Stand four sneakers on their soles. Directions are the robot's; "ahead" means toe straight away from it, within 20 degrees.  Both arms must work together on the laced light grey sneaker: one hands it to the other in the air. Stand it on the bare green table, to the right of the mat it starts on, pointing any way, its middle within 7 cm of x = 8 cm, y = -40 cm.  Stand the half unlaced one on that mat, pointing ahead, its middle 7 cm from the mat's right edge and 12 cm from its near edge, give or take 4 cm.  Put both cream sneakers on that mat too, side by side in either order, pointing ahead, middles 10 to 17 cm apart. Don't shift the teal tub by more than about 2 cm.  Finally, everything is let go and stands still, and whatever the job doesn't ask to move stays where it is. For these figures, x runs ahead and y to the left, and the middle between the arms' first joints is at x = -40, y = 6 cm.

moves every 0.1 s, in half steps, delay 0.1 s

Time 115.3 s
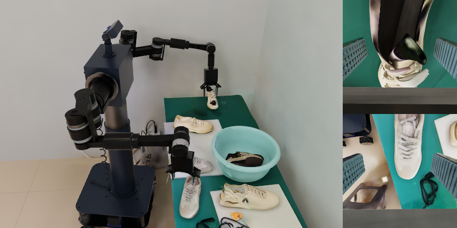C535 R510775511505597525598500479082 L569814759503599483598500519083

hold
L500500500500500500460
L500500500500502500460
L502500500500500500460
L500500500500500500460
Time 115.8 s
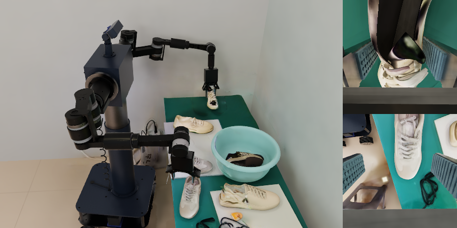C535 R510775511505597525598500479082 L569814759503599483598500519053

L500500500500502500460
L500500500500500500460
L500500500500500500460
L497474494
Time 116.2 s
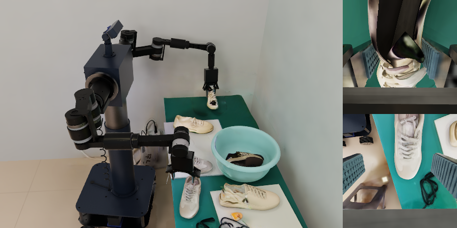C535 R510775511505597525598500479082 L569814759503599483598500519045

L497448490500498500490
L491426473500490500490
L486414459500484500490
L477430430500478498490
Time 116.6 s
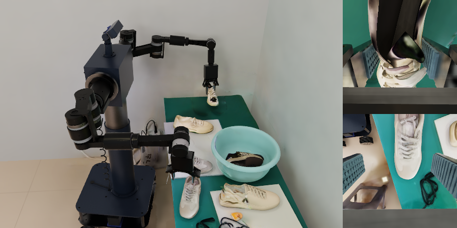C535 R510775511505597525598500479082 L568805755503599483597501523045

L468450409500472498490
L461468397500470500490
L461480392500466500490
L460484388500466498490
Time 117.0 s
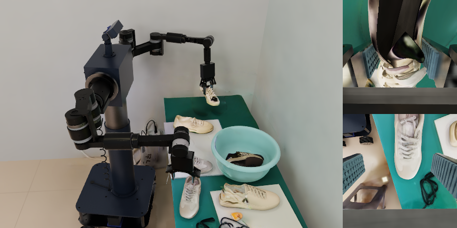C535 R510775511505597525598500479082 L560793734507599485588501547045

L460484388500466498490
L460484386500468500490
L458484386500468500490
L458484386500466500490
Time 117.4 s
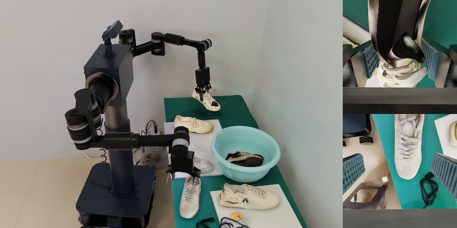C535 R510775511505597525598500479082 L552790712511598487574501568044

L460484386502468500490
L458486384502468500490
L458486384500468500490
L460484386500468498490
